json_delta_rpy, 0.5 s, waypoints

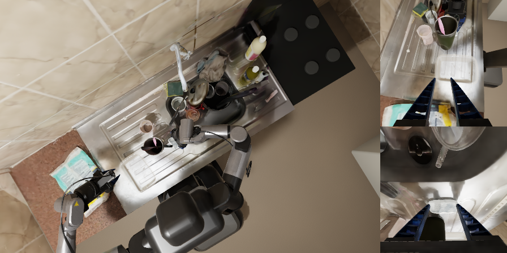R 327 -122 18, -2 30 -95, -100 -8 0, 64. L 340 221 222, 10 -57 -82, -98 -17 0, 35. Camera 312 -216 1423, 3 -2 -100, -51 -86 0

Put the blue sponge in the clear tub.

{"right": {"position": {"x": 1.4, "y": -18.4, "z": 57.3}, "rotation": {"roll": 0.0, "pitch": 0.0, "yaw": -0.1}, "grip": 0.59}, "left": {"position": {"x": 0.0, "y": -0.1, "z": 0.2}}}
